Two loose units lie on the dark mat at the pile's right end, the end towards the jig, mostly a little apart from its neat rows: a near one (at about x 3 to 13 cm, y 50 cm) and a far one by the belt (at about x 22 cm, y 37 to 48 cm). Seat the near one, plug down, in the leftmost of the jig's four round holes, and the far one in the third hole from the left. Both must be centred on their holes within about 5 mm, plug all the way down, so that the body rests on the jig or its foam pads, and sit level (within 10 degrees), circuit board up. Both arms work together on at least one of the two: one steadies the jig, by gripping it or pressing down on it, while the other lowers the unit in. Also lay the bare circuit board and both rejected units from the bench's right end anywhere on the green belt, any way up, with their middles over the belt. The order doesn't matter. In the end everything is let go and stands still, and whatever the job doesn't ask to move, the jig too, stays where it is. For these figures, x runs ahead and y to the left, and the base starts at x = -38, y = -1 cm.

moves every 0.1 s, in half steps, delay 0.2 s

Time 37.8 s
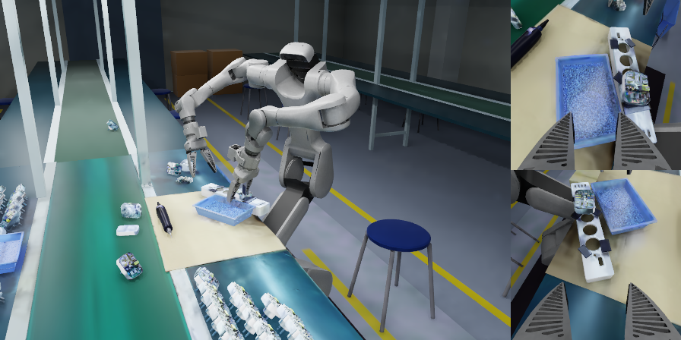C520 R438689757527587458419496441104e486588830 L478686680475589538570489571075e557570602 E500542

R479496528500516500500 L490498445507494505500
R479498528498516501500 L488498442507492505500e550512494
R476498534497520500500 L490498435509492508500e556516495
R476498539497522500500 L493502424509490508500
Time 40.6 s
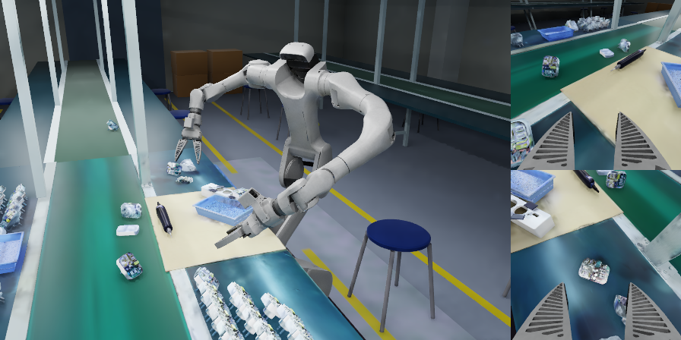C520 R411689802485585450402495520105e504591830 L469686593427561532539497592075e590584602 E500542

R476496531498516501500 L496500449499488508500
R478496529498516501500 L497500447498488510500e502522506
R473496536498520501500 L497500434498484513500
R471496540498520501500 L502510435498482510500
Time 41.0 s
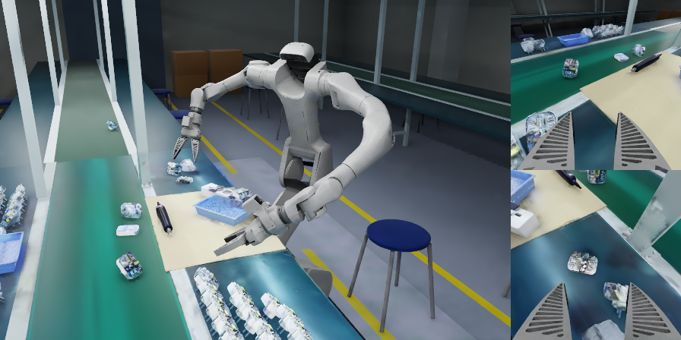C520 R407689808479585451406495532105e504593830 L468685580420555524529501596075e590588603 E500542

R478494529498514501500 L500506453498488507500
R480494522498512501500 L496498459498490507500
R480494520498512501500 L498498460498490507500
R481496518498510501500 L497498463500490506500
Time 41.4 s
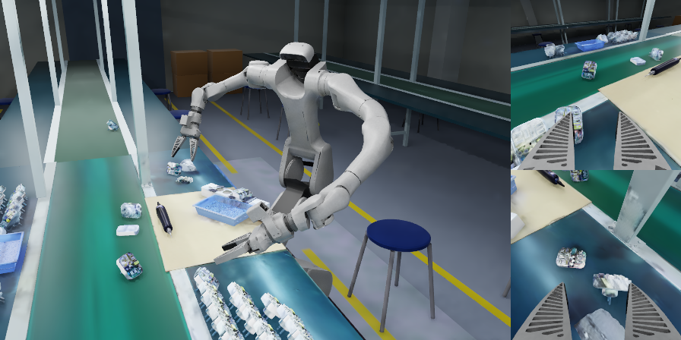C520 R403689815473585454410495542105e504594830 L468686569415551515520504598075e590591603 E500542

R486496514498508501500 L497498469500492506500
R488494510500506500500 L498498476500494506500
R488494508500506500500 L497498481498494504500
R490494506 L497498487
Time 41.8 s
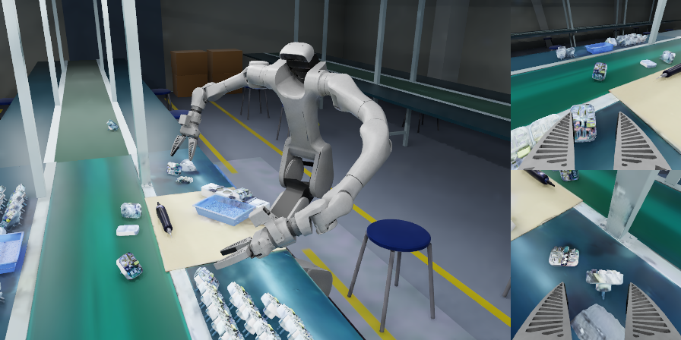C520 R401690818471585455412495547105e503594830 L468687563413548510514505599075e589593603 E500542

R492496506498504501500 L497496490
R491494508 L495496488500496503500
R491494505498504501500 L497494490
R490494503 L497496490500498503500
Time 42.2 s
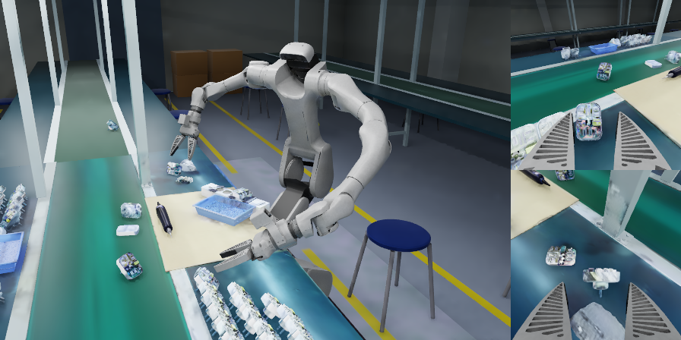C520 R400690820470585456413495549105e503594830 L468687560412547507511506599075e588594604 E500542

R490494503498504501500 L497494487500496503500
R491494502 L498496494
R494494500 L499496498
R494494500 L497496500
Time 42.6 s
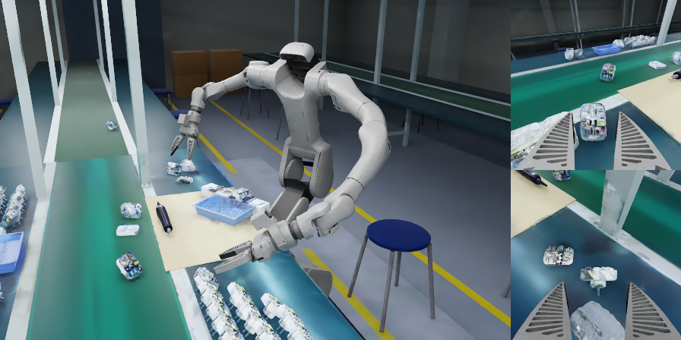C520 R400690820470585456414495551105e503595830 L468687559412546506509506599075e588595604 E500542

R494494500 L497496500
R494494500 L497496500
R497496500
hold
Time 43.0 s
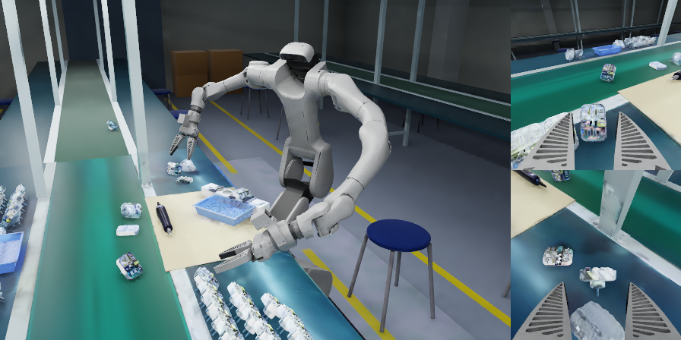C520 R399689820469584456414495551105e503595830 L468686559411546505509506599075e588595604 E500542

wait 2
R495508494 L493508501501498502500
R491514489 L487518500501496502500
R487532479500502500500 L471532503500496503500
R485546473 L460540502500496503500
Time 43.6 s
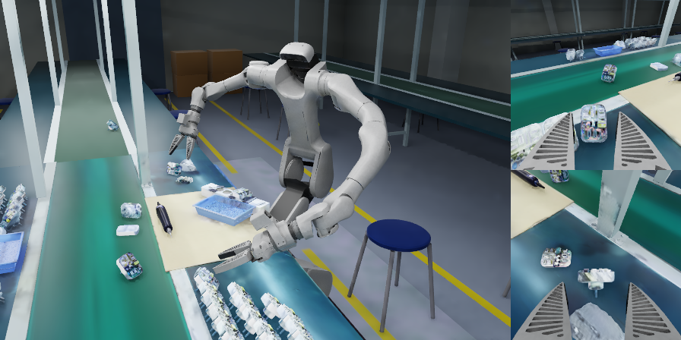C520 R397689820468584456414494551105e502596829 L467688559411546504508505600075e586596604 E500542

R488546473 L457538505
R489540478 L461532504
R492534488 L469524503
R494530490 L474520506
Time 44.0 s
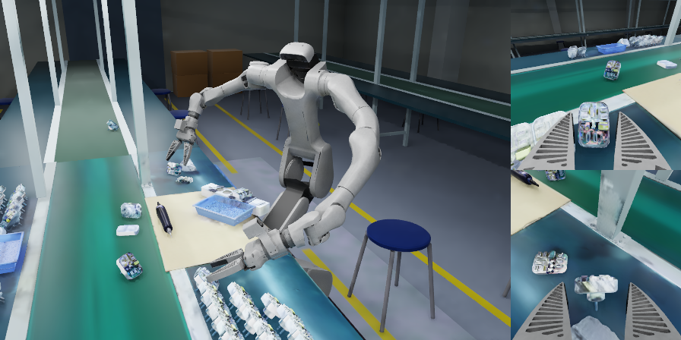C520 R394697815467583456415495553105e500599828 L460695558411545502505506600075e579602605 E500542

R498524494 L481514506
R500518497 L485510505
R504514502503500497495 L493504504500500500495
R505510503503500497495 L497502503500500500495
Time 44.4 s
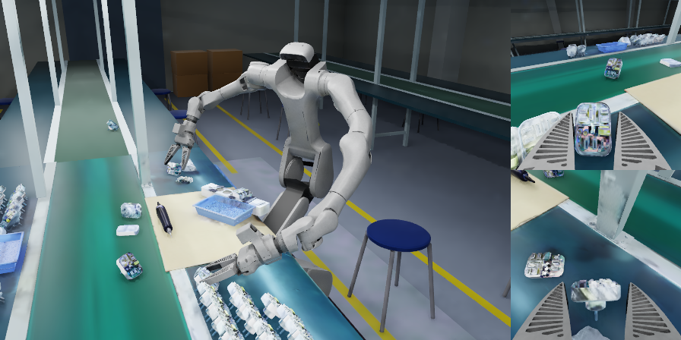C520 R392700813467583456415495553105e498602828 L456698559411545502505505600075e573605606 E500542

R507508502502498499489 L501502502500500500489
R507508502502498499489 L501502502500500500489
R507508502502498499489 L501502502500500500489
R504504499502498499489 L500500500500500500489
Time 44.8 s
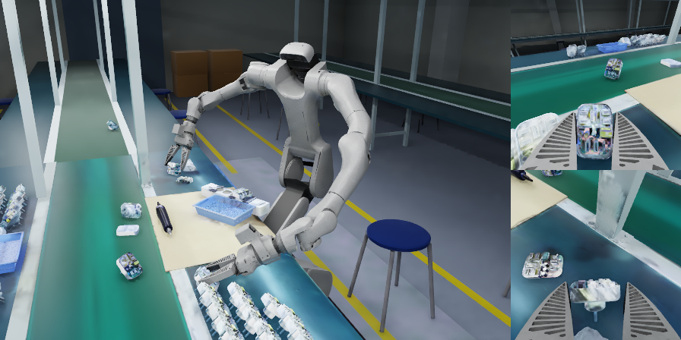C520 R393701813467584456415495553090e498602827 L456698559410545502505505600062e573605606 E500542

R501502502503500500489 L500500500500500500495
R500502503501500502489 L500500500500500500495
R501502504500500500495 L500500500500500500495
R501502504500500500495 L500500500500500500505
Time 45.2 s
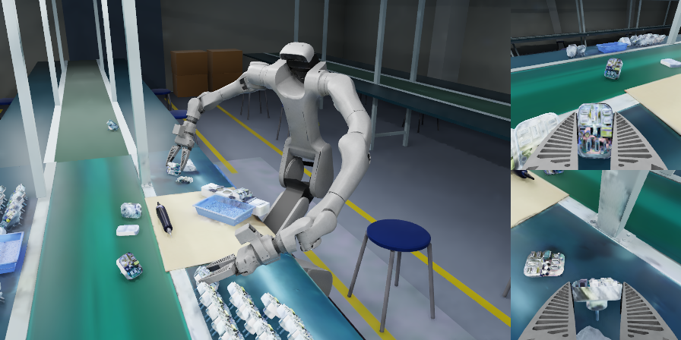C520 R393701813468584456415494553084e498602827 L456698559410545502505505600061e573605606 E500542

R501496502500500500495 L498494504
R502490499500500500505 L498486507
R504464489 L495462522500502497500
R502440480 L494440536499504496500
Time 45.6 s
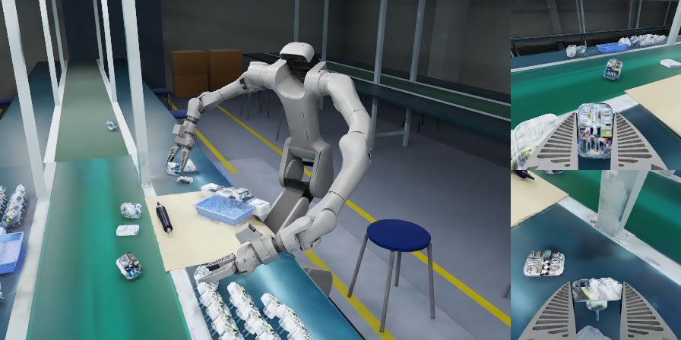C520 R393701813468584456415495552084e499600828 L455697560410544502505505600061e576602605 E500542

R502430456500498500500 L497424558497512490500
R502432438 L501424572494516484500
R503440432499496498500 L500440552495512488500e544452496
R502450438 L501462528496508493500e527478501
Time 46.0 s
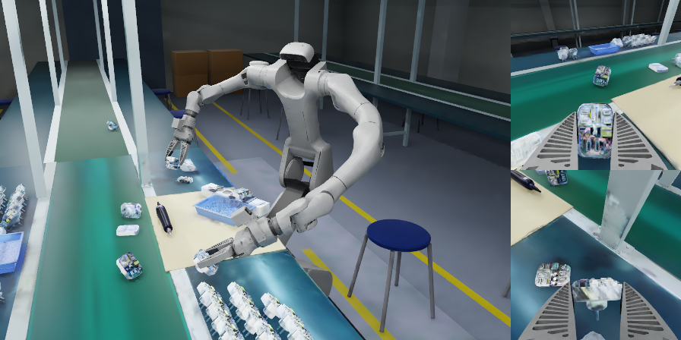C520 R393688804468584457414494551084e501595830 L454685572414551508512505599061e585594603 E500542

R500456445e504502499 L506488526499506493500
R501462449500498500500e503512497 L504496517500504494500
R498466454 L500492503
R496472461498496501500 L499496498
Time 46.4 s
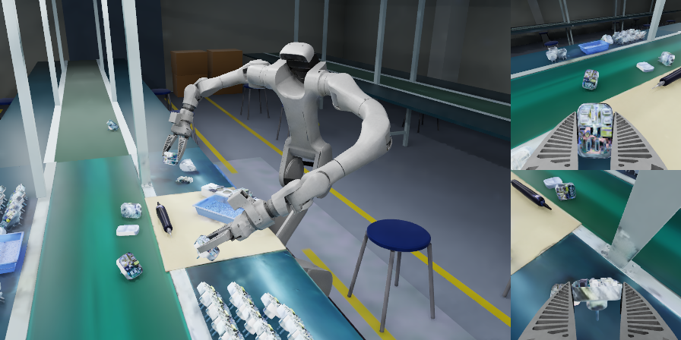C520 R393680793469585456414494550084e502591831 L455681577417555511516506598061e590588603 E500542

R497476469
R498478473
R499482480e496514495
R499486483e496518495
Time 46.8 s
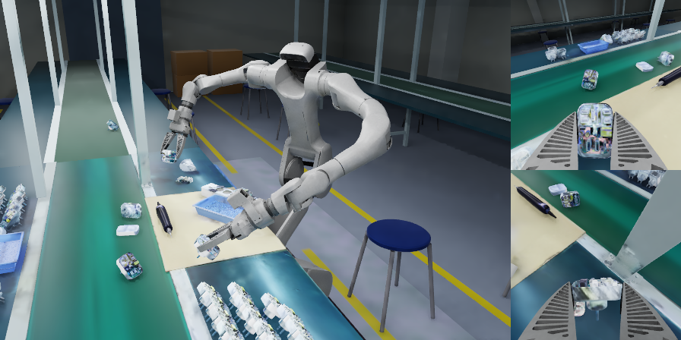C520 R393676787469584456413494549084e502592830 L455680577417555511517506598061e590588603 E500542

R495486485
R497488487
R498488488
R497486487
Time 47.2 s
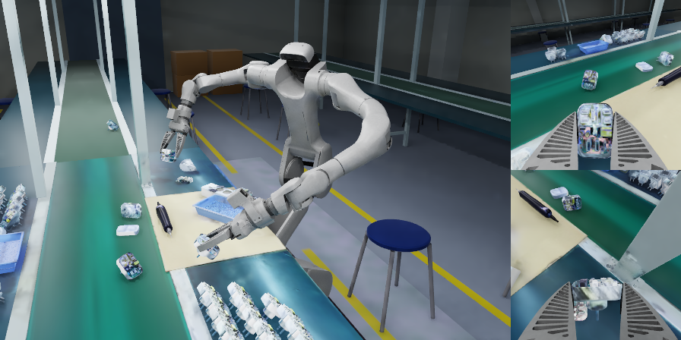C520 R393674785470585456413494549084e502593830 L454680577417555511517506598061e590588603 E500542

R497486487497498500500
R497490487
R498492491e497510497
R498492494e500510497
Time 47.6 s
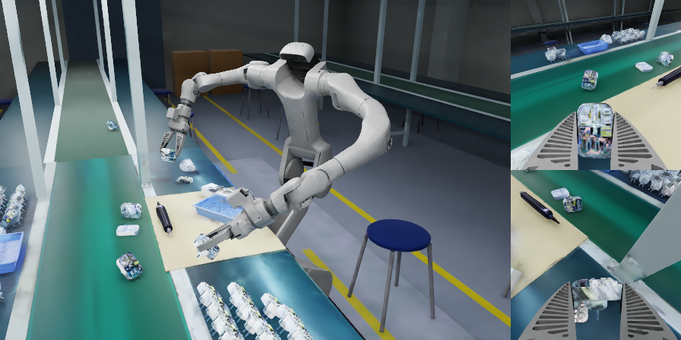C520 R393673784470585456412494548084e501594830 L454680577417555511517506598061e590588603 E500542

R496492498
R497494500
R499494498
hold
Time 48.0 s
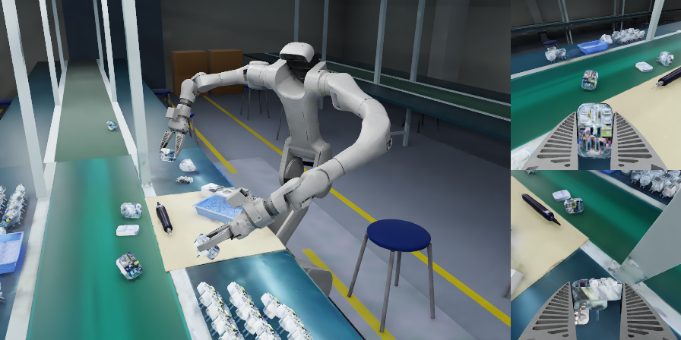C520 R392673783470584455412495548084e501594830 L454680577417555511517506598061e590588603 E500542

hold
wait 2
R497502487500500503500
R495506475497500505500
R492512454492502509500
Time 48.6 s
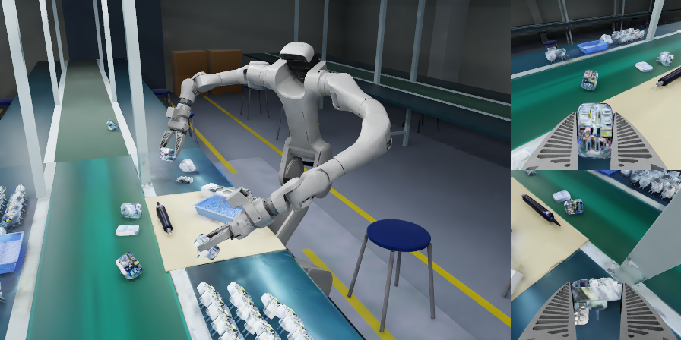C520 R392672782470584455412494548084e502596830 L454680577417555511517506598061e590588603 E500542

R490516435490502513500
R490512445493500511500
R489510444492500509500
R485514436492500509500
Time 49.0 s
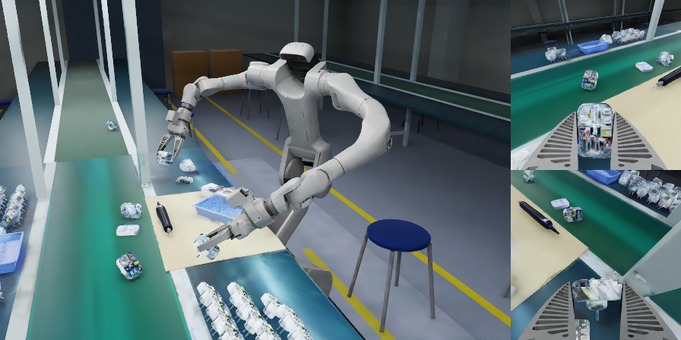C520 R390674772463579451413490549084e504601828 L454680577417555511517506598061e590588603 E500542

R483516425492500512500
R488510452497500508500
R488508452497498505500
R482516442497498505500
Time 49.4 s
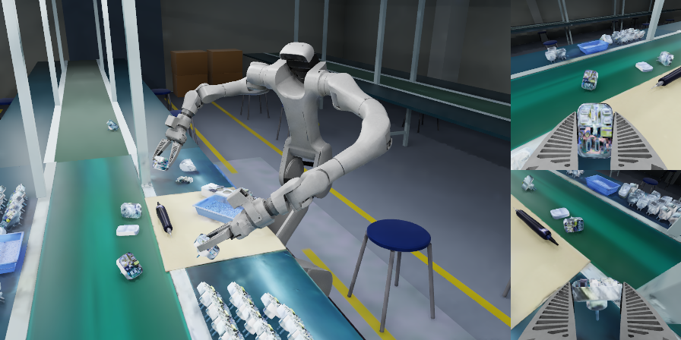C520 R387677761458574448414487550084e504607825 L454680577417555511517506598061e590588603 E500542

R480518425495496504500
R487510451
R485510452498496501500
R481518440500494500500
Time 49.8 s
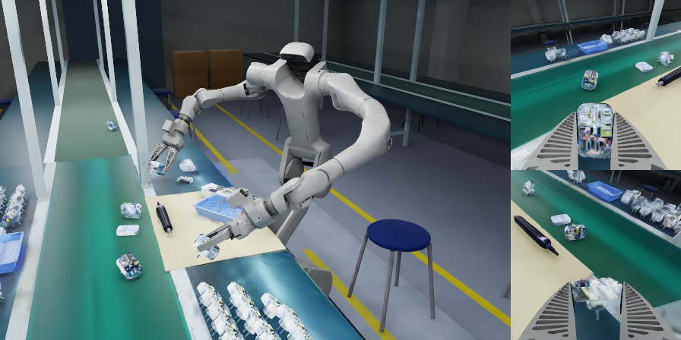C520 R384679750457572446414486549084e499611823 L455680577417555511517506598061e590588603 E500542

R477518430501494502500
R482510455
R484512453502494499500
R479518442503492497500
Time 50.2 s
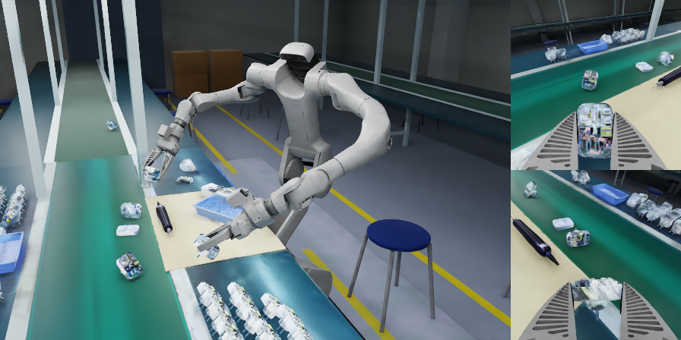C520 R381682739458572444413485546084e491615821 L455680577417555511517506598061e590588603 E500542

R473518431505490496500
R483510452502494496500
R481510453503492495500 L500500506
R479518442506490492500 L499500511500502500500
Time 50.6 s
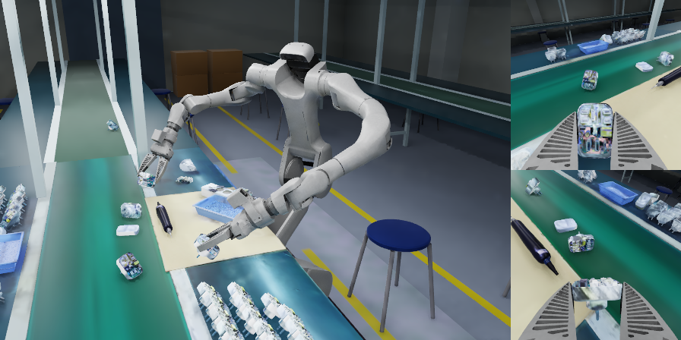C520 R376685729463574444410486541084e479616817 L455680577417555511517506598061e590588603 E500542

R472516430509488492500 L499498514
R480506452506492495500 L501500510
R477508454508490494500 L501500520501504502500
R477524446509488489500 L502500533501506502500
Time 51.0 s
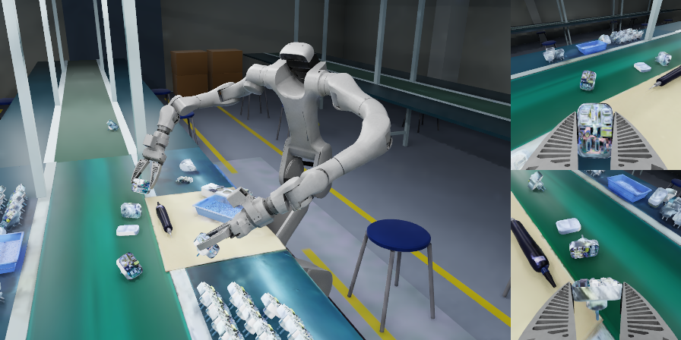C520 R372688718470578446407488535084e465615811 L454680579417555512518506598061e590587603 E500542

R468518441511488491500 L501500541501506502500
R467518446510490494500 L504502557503508500500
R470522455509490495500 L504502570503510500500
R472512466504494499500e461504457 L504504557502508499500
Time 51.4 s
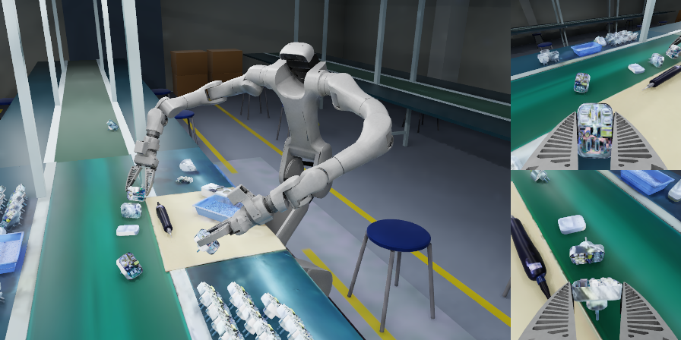C520 R370695709481585450404494527084e451612802 L454679586417554516522505597061e592587603 E500542

R473504478e485522470 L504506557502508499500
R487516488 L504504567502510499500
R495522497500500500500 L505504561503510497500
R494514500 L505504561502508496500
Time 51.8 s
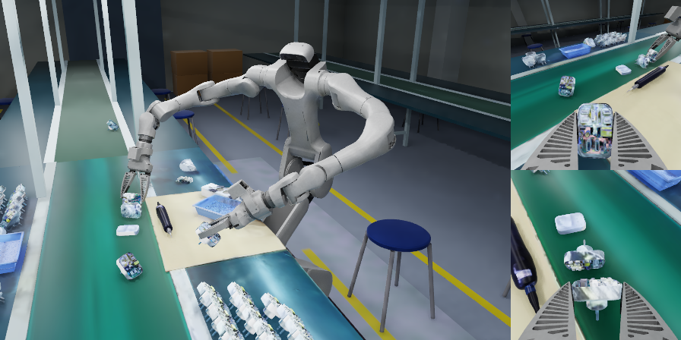C520 R367699705483586452403494524084e445613796 L454679599419554522529505596061e593587603 E500542

R493508501e504520489 L504502573500510497500e512508505
R497508503e505522490 L503500563502508499500e511510504
R504508499500500497522 L509510566502508496500
R503506500500500497522 L506508571500510494500
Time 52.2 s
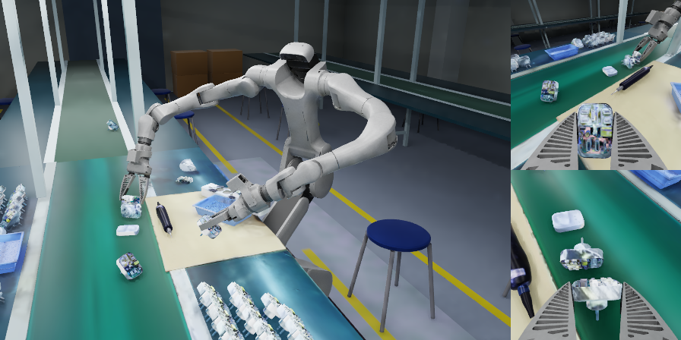C520 R365701704482586452403494524084e445615795 L454678611421555527535504594061e594587604 E500542

R498504504500500500515 L503502563500510497500
R501506504 L502500561500508497500
R501506504e506514495 L503502571499508496500
Re505514493 L503502563499508496500
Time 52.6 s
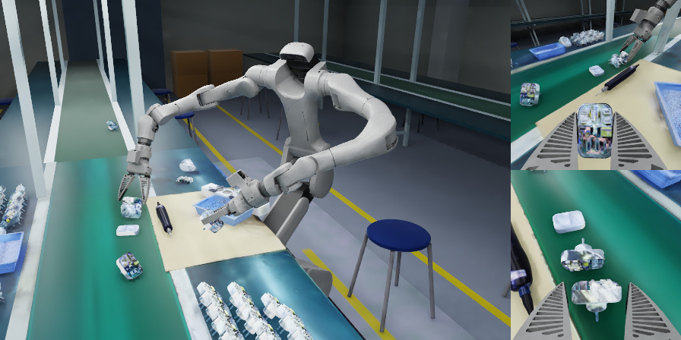C520 R366701704483586451403495524104e446616794 L455679623424557532540503591061e595588604 E500542

R500492497 L503500566499510496500
R499488498 L503500571498510494500
R503492503 L502500564499508496500e496512501
R504478502 L505500564499508496500e493514501
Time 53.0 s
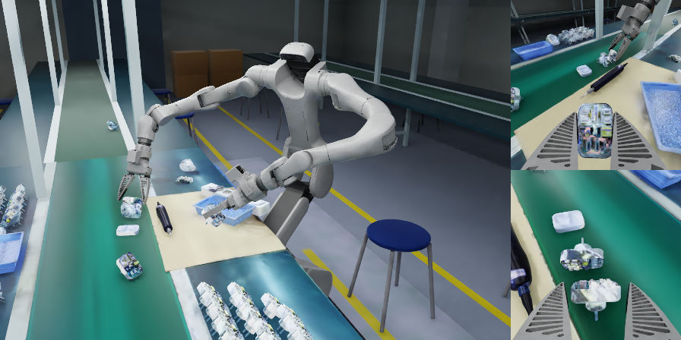C520 R365700704483586451403494523104e446617794 L456679636428560536546502589061e594588604 E500542

R504462502 L509508579499510493500
R507468502 L506504569499508493500
R516468510504496499495e504498505 L503500566498508494500
R521460516504494499495e506496510 L504502573496510493500
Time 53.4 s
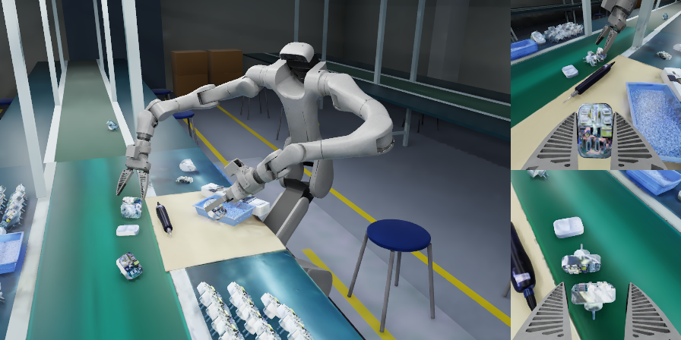C520 R365694704482585451403493524104e446615795 L456679648433563539551502586061e591589603 E500542

R517466517503494500489 L504500567496508493500
R531488537507488502489 L504500567496508493500
R545498553511480504489 L505500574496510493500
R547508549510480502493 L506500566496508493500e469520500
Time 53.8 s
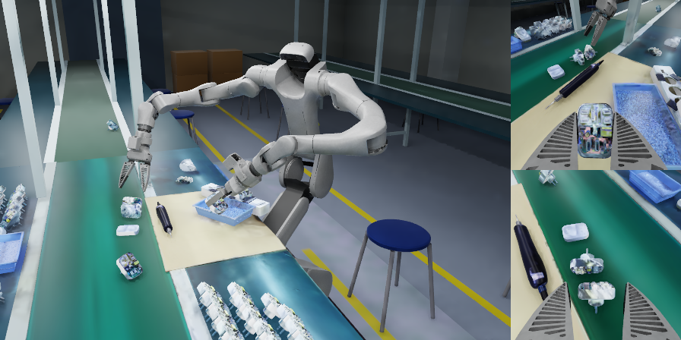C520 R368685707484586452402492518089e447613797 L457679660438568540555502583061e586590602 E500542

R548520554508480501500 L506500563495508494500e464522501
R549520561508476504500 L510506570495508491500
R554522567510474502500 L508504574495508491500
R555522571510474502500 L504500570494508492500
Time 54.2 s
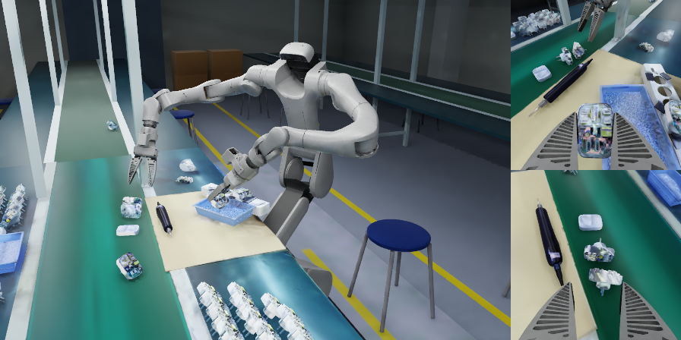C520 R376685716488588454401488501082e453611804 L458680672444572540559502580061e578593602 E500542

R551520572508474504500 L504498570494510492500
R548520569508476504500 L506496569494510492500
R545520572510474502500 L504498567492508494500
R544518573508472501500e530466535 L504500567491508492500
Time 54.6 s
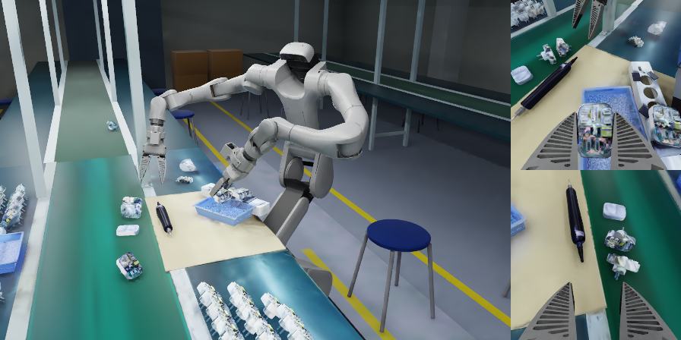C520 R386687727494590457403485482082e460609812 L459680685451577539564501577061e565595604 E500542

R538516573507476502500e527460535 L504502567492508491500
R542520577508474501500 L506502569489508491500
R539520583510472499500 L507502570489508491500e406486535
R530516579508476501500 L506500569491510492500e411468534
